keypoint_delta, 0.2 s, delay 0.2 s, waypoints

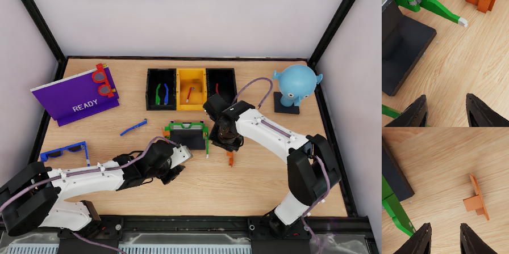R 121 864 427, -1 99 14, 92 7 -39, 27. L -29 878 362, 54 73 41, 52 10 -85, 36. Camera 964, 1 87 50, 100 -1 0

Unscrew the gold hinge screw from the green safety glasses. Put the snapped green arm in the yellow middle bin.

R444470560531504492475500450 L622522454444456627385461563
